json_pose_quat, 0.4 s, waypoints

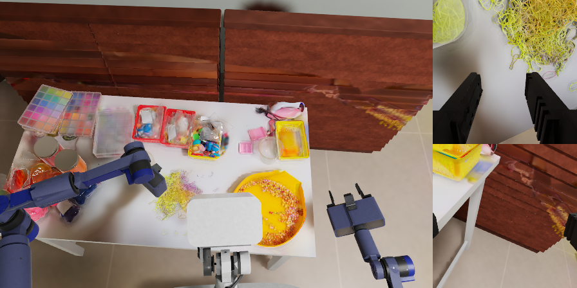R 434 -425 99, 92 1 -38, 14 -94 31, 82. L 477 224 122, 2 4 -100, -70 -71 -4, 28. Camera 79 13 1216, 44 -1 -90, -4 -100 0
{"right": {"position": [0.434, -0.425, 0.099], "rotation": [0.094, 0.819, 0.145, 0.548], "gripper": 0.082}, "left": {"position": [0.477, 0.224, 0.122], "rotation": [0.023, -0.926, 0.377, 0.001], "gripper": 0.028}}

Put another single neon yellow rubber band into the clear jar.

{"right": {"rotation": [0.093, 0.819, 0.145, 0.548]}, "left": {"position": [0.346, 0.183, 0.032], "rotation": [0.003, -0.921, 0.388, 0.002], "gripper": 0.029}}
